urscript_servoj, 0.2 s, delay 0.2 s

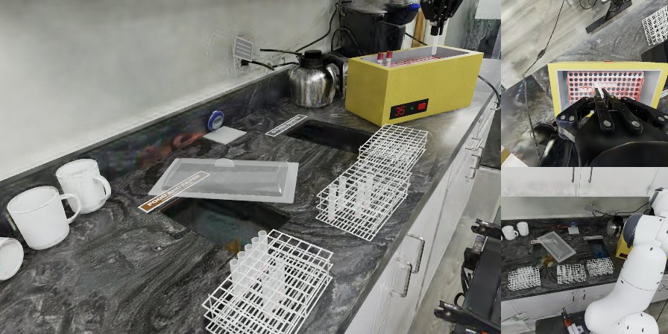R joints -17 23 -27 -87 11 106 -24, 516 -416 236, -4 1 -100, 37 93 -1, 12. Camera 105 671 414, 66 -57 -49, -68 -73 -7
servoj([-0.3000, 0.4048, -0.4626, -1.5168, 0.1833, 1.8518, -0.4191])
rq_move(221)

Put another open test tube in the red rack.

servoj([-0.3030, 0.4361, -0.4542, -1.5367, 0.2173, 1.9257, -0.4304])
rq_move(255)
